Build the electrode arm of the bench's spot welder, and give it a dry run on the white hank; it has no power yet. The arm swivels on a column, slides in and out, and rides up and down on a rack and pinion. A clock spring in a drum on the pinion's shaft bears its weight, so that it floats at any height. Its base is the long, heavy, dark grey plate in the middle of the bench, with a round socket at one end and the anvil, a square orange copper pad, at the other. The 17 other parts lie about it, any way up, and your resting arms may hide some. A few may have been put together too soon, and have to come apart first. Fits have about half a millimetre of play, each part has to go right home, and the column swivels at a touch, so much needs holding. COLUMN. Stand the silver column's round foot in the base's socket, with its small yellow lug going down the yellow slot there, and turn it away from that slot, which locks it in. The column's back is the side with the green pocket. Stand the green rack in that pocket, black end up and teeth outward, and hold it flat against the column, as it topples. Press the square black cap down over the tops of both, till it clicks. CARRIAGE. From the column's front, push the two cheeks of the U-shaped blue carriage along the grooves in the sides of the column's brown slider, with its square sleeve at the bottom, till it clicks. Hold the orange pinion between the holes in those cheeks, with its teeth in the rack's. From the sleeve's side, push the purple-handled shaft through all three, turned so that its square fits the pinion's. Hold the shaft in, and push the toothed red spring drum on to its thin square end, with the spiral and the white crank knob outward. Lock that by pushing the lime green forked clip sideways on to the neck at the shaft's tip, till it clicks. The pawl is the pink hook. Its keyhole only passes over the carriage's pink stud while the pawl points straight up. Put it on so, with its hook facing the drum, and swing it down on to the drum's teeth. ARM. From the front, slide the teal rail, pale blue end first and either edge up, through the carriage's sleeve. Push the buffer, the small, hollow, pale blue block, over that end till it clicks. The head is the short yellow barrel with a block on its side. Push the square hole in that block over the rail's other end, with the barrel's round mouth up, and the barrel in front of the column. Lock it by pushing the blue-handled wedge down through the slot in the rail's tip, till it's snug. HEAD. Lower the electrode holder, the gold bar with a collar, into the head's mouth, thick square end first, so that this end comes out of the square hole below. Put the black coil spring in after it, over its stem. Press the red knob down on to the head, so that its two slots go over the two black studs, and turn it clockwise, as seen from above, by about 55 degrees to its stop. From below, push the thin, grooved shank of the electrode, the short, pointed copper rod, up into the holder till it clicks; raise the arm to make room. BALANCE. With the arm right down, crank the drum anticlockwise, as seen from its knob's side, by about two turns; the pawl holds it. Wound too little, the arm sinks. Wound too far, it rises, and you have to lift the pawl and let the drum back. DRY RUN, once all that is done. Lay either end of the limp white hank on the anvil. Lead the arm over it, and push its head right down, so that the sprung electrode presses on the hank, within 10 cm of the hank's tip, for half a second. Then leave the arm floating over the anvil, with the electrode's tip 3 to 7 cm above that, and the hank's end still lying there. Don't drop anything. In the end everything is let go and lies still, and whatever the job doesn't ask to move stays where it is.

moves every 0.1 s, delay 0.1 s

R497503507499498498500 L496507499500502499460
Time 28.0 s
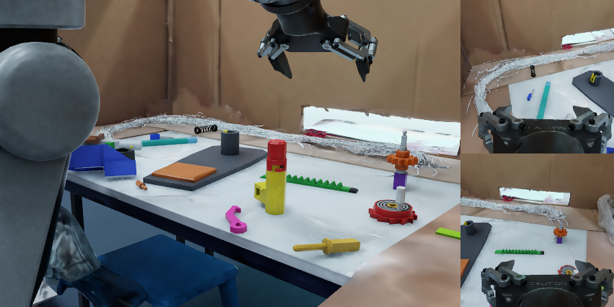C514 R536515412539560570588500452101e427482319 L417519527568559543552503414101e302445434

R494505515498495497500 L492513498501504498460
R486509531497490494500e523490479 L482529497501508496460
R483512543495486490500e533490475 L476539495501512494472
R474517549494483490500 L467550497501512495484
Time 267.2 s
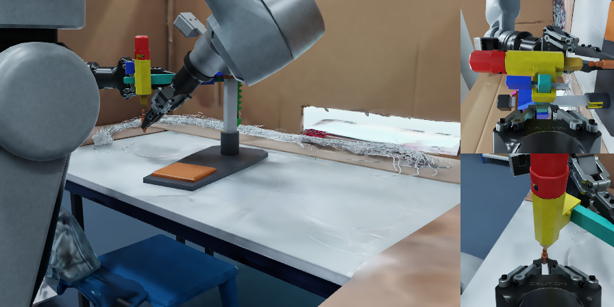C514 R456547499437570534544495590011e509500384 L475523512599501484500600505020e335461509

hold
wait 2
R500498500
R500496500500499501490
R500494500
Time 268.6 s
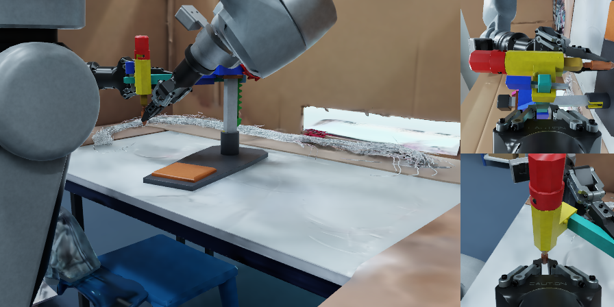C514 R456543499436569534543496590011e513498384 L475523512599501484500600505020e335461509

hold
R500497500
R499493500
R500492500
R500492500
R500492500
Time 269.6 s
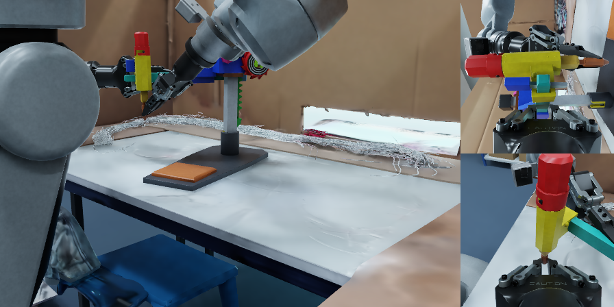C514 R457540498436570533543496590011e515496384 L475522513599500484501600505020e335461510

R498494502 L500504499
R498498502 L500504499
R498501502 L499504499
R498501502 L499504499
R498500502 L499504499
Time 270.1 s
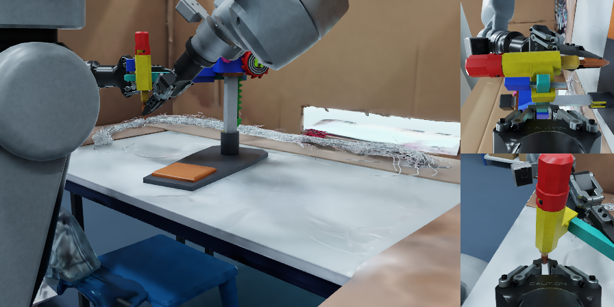C514 R457540499436569534543496590011e516496384 L475522513599500484501600505020e335461510

R498499501 L499504499
R498499501 L499504499
R498499501 L499504499
R498499501 L499504499
R498499501 L499504499
R498499501 L499504499
L499504499
L499504499
L499504499
L499504499
L499504499
R500501500 L499504499
R500503500 L499504499
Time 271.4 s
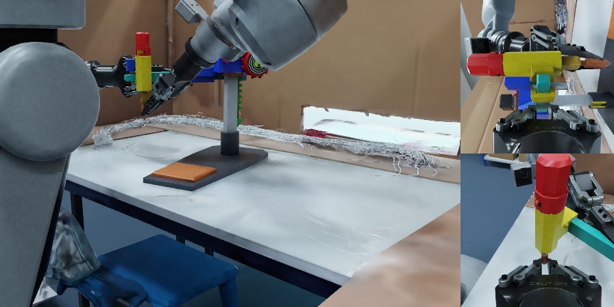C514 R457540499436569534543496590011e515496384 L475522513599500484501600505020e335461510

R500502500 L499504499
L499504499
L499504499
L499504499
L499504499
L499504499
L499504499
L499504499
L499504499
L499504499
L499504499
L499503499
L499503499
R500499499 L499503499
R500497499 L499503499
R500495499 L499503499
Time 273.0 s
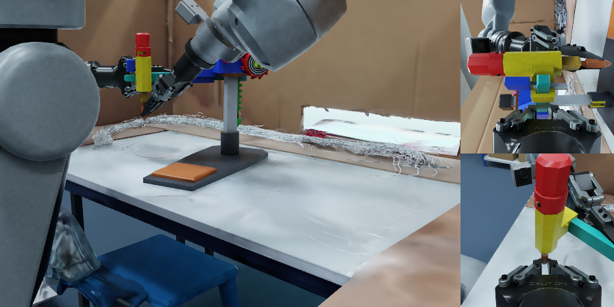C514 R456541499436569534543496590011e515496384 L475522513599500484501600505020e335461510

R500493499499500501490 L499503499
R500491500 L499503499
R500489501e509493504 L499503499
R500489502500499500490e510492505 L499504499
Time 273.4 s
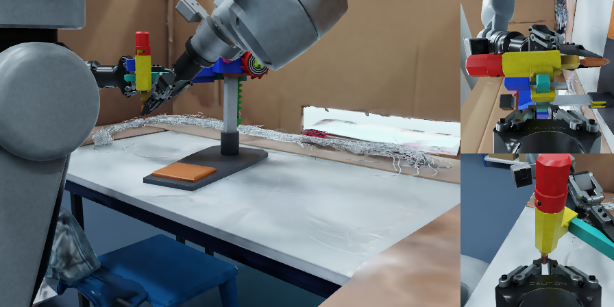C514 R457540499436569533544498590011e516495385 L475522513599500484501600505020e335461510

R500491501 L499504499
R500493501 L499504499
R500494502 L499503499
R499498502 L499503499
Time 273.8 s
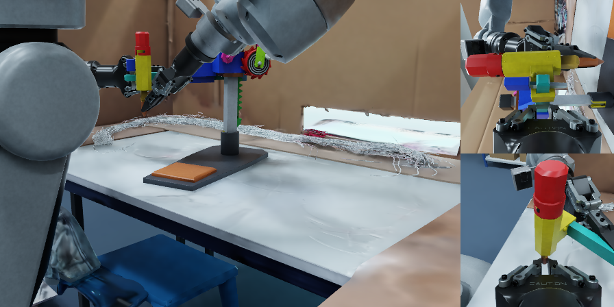C514 R457538499436570532543499590011e518494385 L475522513599500484501600505020e335461510

R499502502 L499503499
R499502502 L499502499
L499502499
hold
R500498501
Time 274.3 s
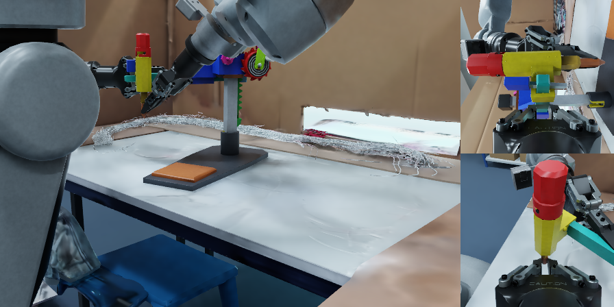C514 R456539499436570532543498590011e518494386 L475523513599501484500600505020e335461510

R500498501
R500498501
R500498501
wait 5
R500499501500500501514
R500499501500500501513
R501500500499501500510
R503504498 L501498501
R502504498 L501498501
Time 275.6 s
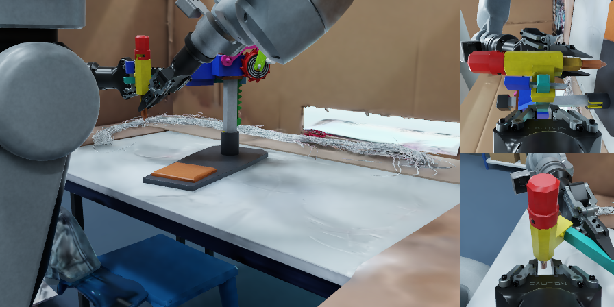C514 R456538499435569532543498590022e517494386 L475523512599501484500600505020e335461509

R502504498 L501498501
R501503498 L501498501
R503500498 L501498501
R504497497 L501498501
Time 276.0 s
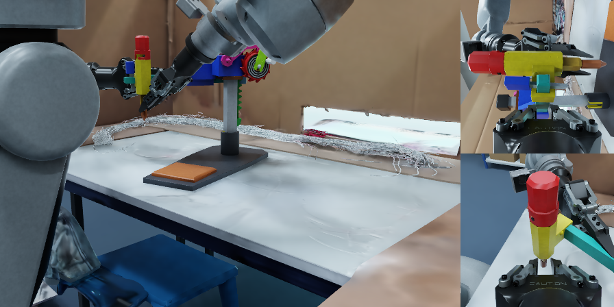C514 R456538499435569532543498590022e518494386 L475523512599501484500600505020e335461509

R509491495
R512485495
R517481493
R518478491e518484492
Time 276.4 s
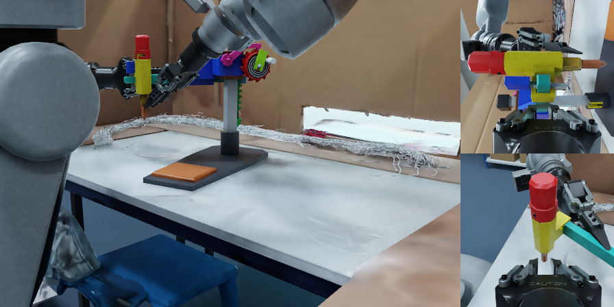C514 R461534496435569532543499590022e521491383 L475523512599501484500600505020e335461509

R517481493e518483493
R513486495
R505493497
R501496500
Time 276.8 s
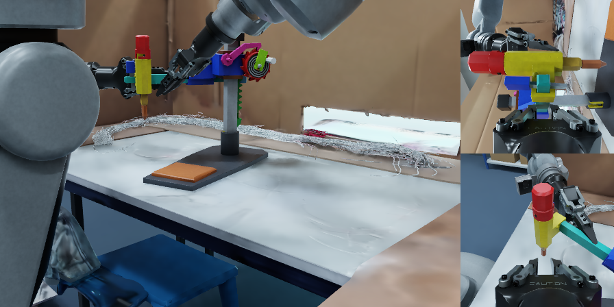C514 R467529494436569532544499590022e525487381 L475523513599501484500600505020e336461510

R499498500
R499498500
R499498500
R499498500
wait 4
L500503500
L500505500
L499511500
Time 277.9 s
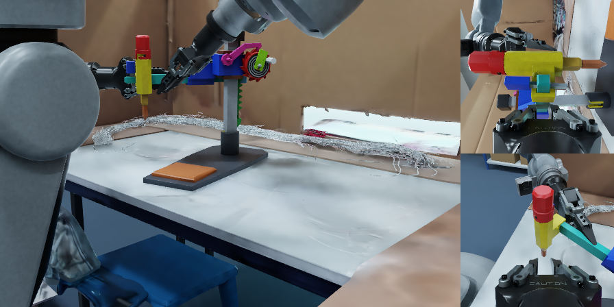C514 R467528494435569532543499590022e526487381 L475524513599501484500600505020e336462509

L499516499
L499520499
L499522499
L499523499
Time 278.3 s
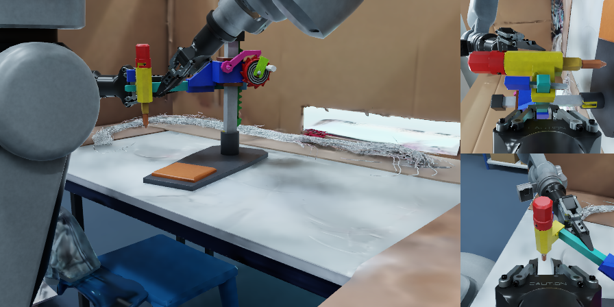C514 R467528494435569532543499590022e526487381 L475528513599500484501600505020e338465509

L499523499
L499523499
L499523499
L499523499
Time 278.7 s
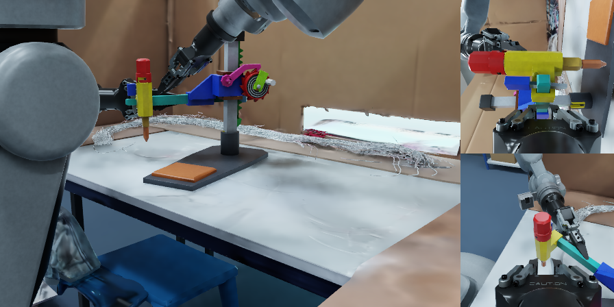C514 R467528494435569532543499590022e526487381 L475536513599500484501600505020e341471508

L499522499
L499518499
L499514499
L499509499
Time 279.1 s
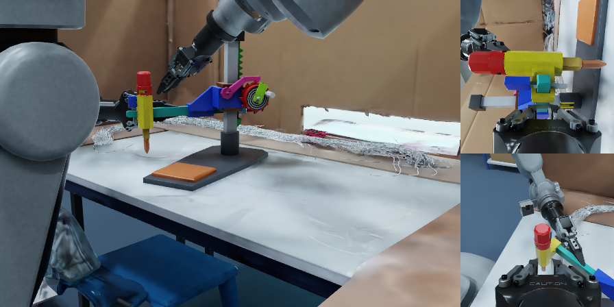C514 R467528494435569532543499590022e526487381 L475542513599500484501600505020e343474507

L499506499
L499504498
L499504498
L499504498
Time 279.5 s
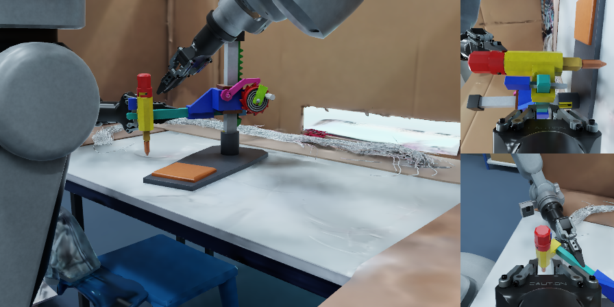C514 R467528494435569532543499590022e526487381 L475542513599500484501600505020e344475507

L499503499
L499503499
L499502499
L499502499
L499502499
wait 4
R508498497500503504511
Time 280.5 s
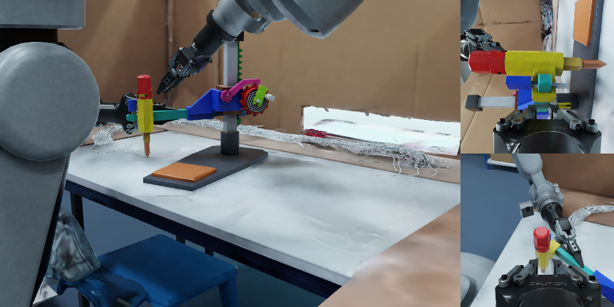C514 R467528494435569532543499590022e525487379 L475543513599500484500600505020e344475507

R517496495501507508511
R537497490501515515508
R548494485500520521500
R559496482500524524500
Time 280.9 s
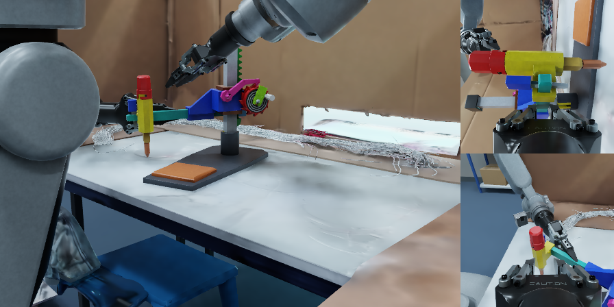C514 R476524491429556543555506583033e524488370 L475543513599500484500600505020e344475507

R560494482501524525500
R561498481499525525500
R561497483499525525500
R556506494500525526500
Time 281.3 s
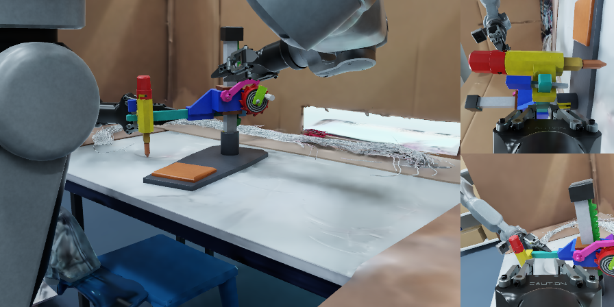C514 R500520485432529568574530561033e517490352 L475543513599500484500600505020e344475507

R553515504500525526500
R544525516500523525500
R541530525500522524500
R529526521500517518500
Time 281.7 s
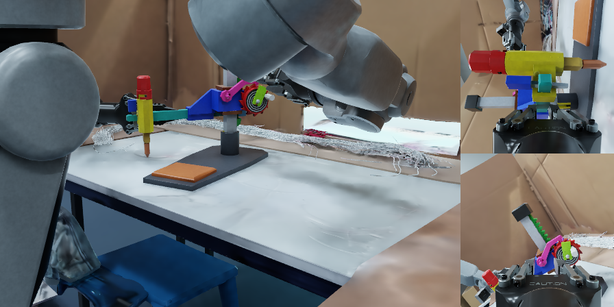C514 R520525488453506588574558536033e507496350 L475543513599500484500600505020e344475507

R520521513499511511500
R511510505499505505500
R504505501
R502502500
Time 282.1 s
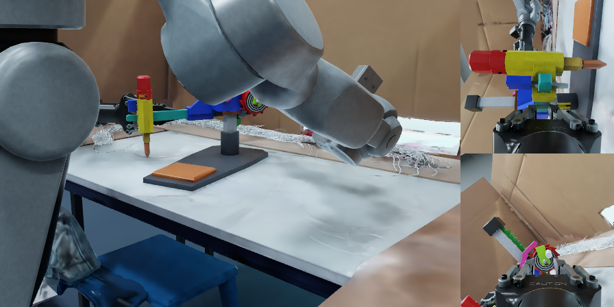C514 R527531493464500593568568526033e501502356 L475543513599500484500600505020e344475507

R502502500
R501501499
hold
Re496502501
Re496502501
hold
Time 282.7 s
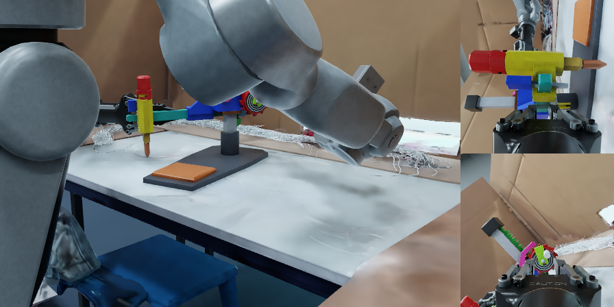C514 R527532493465500594569568526033e501502356 L475543512599500484500600505020e344475507

hold
hold
R499502507
R498504515
R496503520
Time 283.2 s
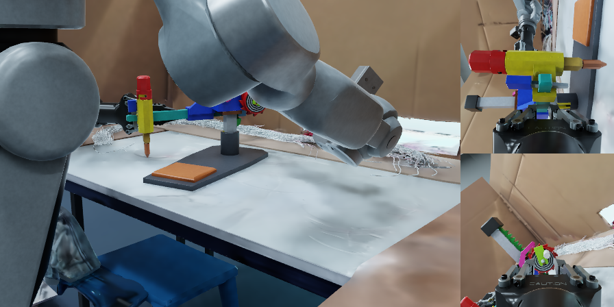C514 R527532495465500594568568526033e501503357 L475543512599500484500600505020e344475507

R496502520
R496501517
R496500514
R497501510
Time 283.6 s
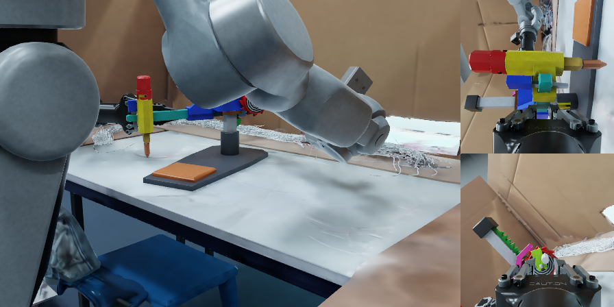C514 R524532502465500594568568526033e500504363 L475543512599500484500600505020e344475507

R498500507
R500501504500501500466
R501501502500501500466
R501500501500500500478
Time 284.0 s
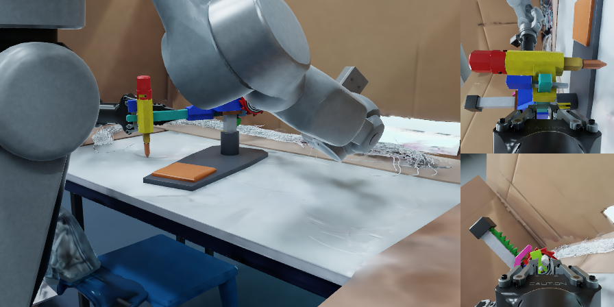C514 R524533504465500594568568525017e500504365 L475543513599500484500600505020e344475507

R500500500500500500488
R500500500500500500488
R500500500500500500488
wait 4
R499495499
R498491499501499500490
R493487497
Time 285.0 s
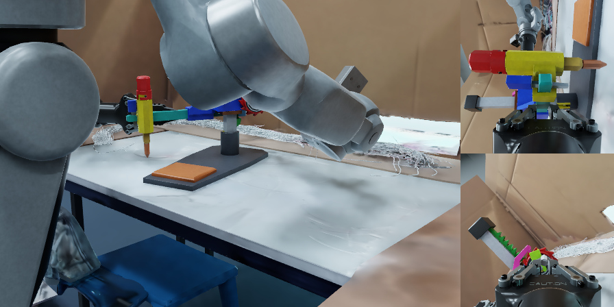C514 R524532504465501594568569525012e500505364 L475543513599501484500600505020e344475507

R490486495
R487489494
R485493494501498500490
R485497494
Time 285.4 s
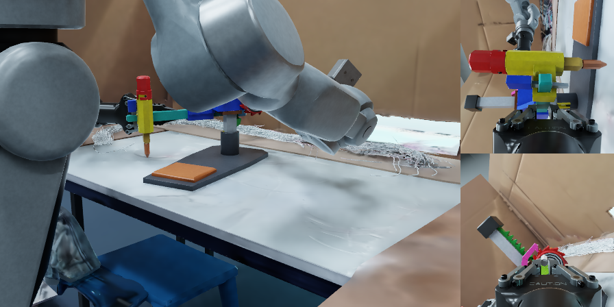C514 R520530503465501593568568525012e498505361 L475543513599500484500600505020e344475507

R485500494500499500490
R485504494
R486507494500500500490
R487511496
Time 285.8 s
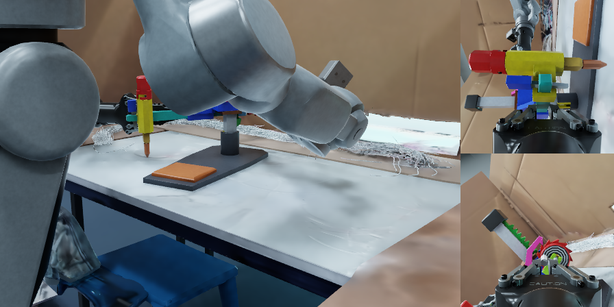C514 R516531501465501594569568525012e496505358 L475543513599500484500600505020e344475507

R488515497
R492518498499499500490
R494521499
R499522500
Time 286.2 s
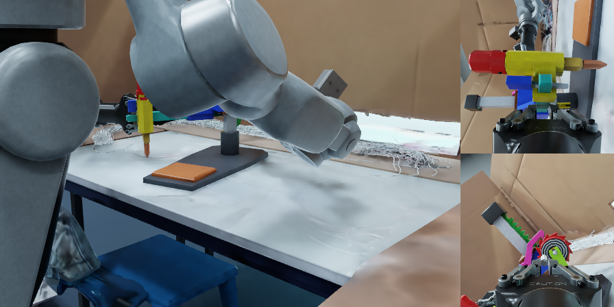C514 R514535500465500594569568526012e494506359 L475543513599501484500600505020e344475507

R503522502498501500490e497504511
R508520503e498503512
R512517504499502501490
R515512505
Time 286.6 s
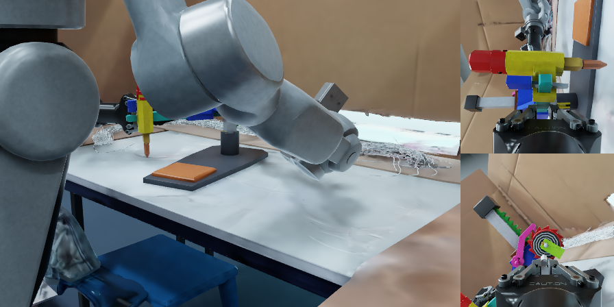C514 R516540501466499594569568526012e494507363 L475543513599501484500600505020e344475507

R517509506
R518504506500501500490
R518500506
R518496506
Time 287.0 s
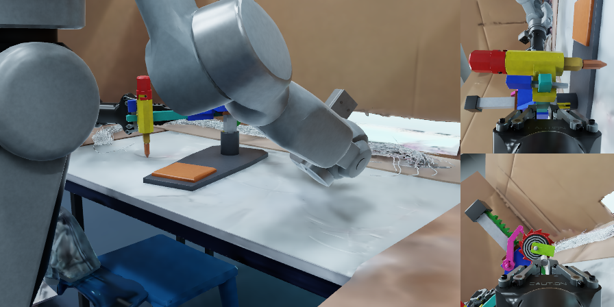C514 R521541503465499594568569526012e496506367 L475543512599500484500600505020e344475507

R518492505
R516487504501501499490
R515483504
R511480502501500500490
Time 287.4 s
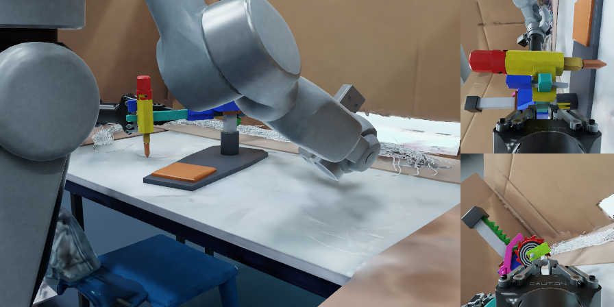C514 R523539504465500594568569526012e498506368 L475543512599500484500600505020e344475507

R508476501
R504474500
R499474499503500499490
R493478497503499499490
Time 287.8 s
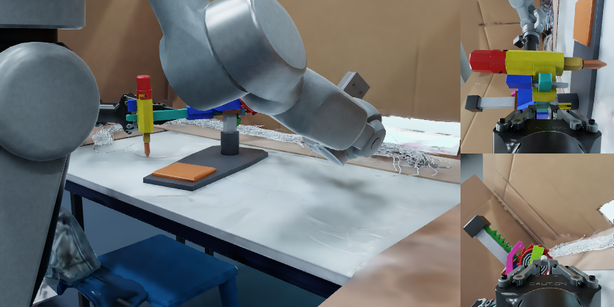C514 R525534504465501594568569525012e499505366 L475543512599500484501600505020e344475507

R488481495
R485486494501498500490
R483490494
R483496494
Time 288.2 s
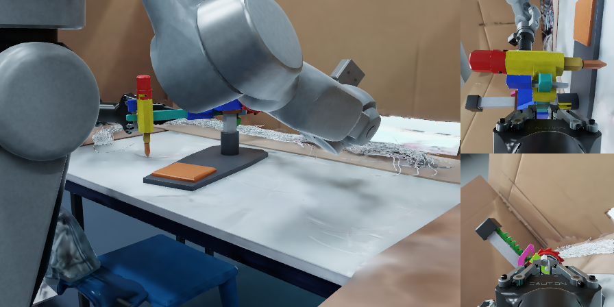C514 R521530503465501594569568525012e497505362 L475543512599500484501600505020e344475507

R482500494500499500490
R482504494
R482507494
R484512495499499501490e488504498
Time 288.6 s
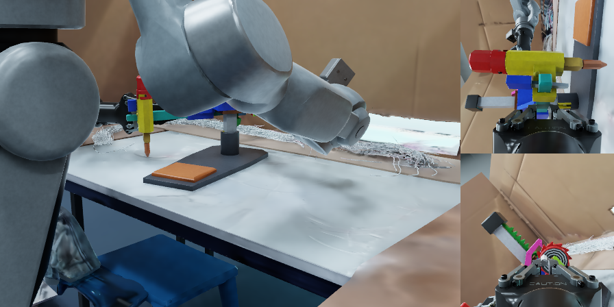C514 R517530501466501594569568525012e494506359 L475543513599500484501600505020e344475507

R485516495e488504499
R488519496
R491522497499499500490
R493522499
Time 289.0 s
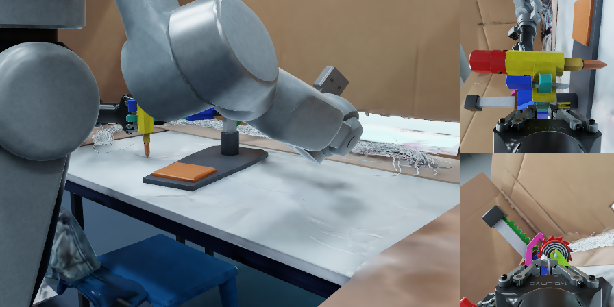C514 R515533500466499594569567526012e492507359 L475543513599501484500600505020e344475507

R495521499497500500490
R498510501497500501490
R500500501499499501490
hold
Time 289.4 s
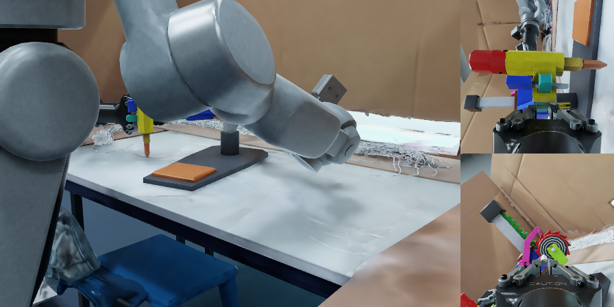C514 R514534500465499594568568526012e492507360 L475543513599501484500600505020e344475507

R499503501
R498507500
R498507500
R497507500
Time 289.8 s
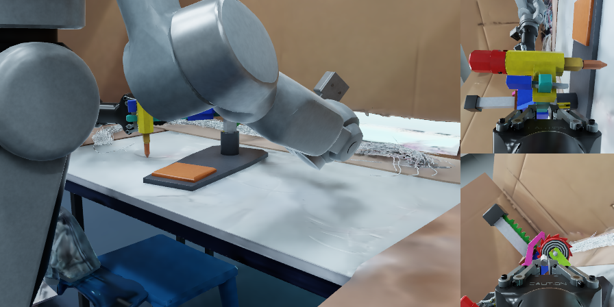C514 R515533501465498594568568527012e492507360 L475543513599501484500600505020e344475507

R497508500
R497508500
R497508500
R497508500
R497508500
R497508500
R497508500
R497508500
R497512500
R496515499
R497519499
R498522499497500500490
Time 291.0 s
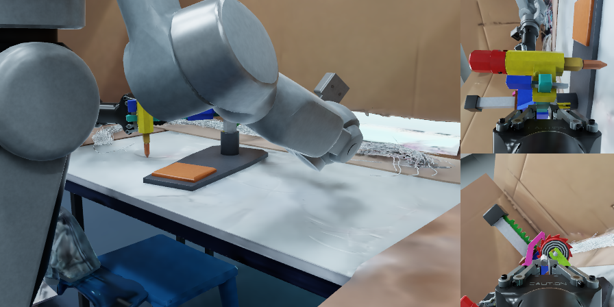C514 R515534501465497594568567528012e492507361 L475543513599500484500600505020e344475507

R499521500496500500490
R501518501496501500490
R502514500497501499490
R502512500
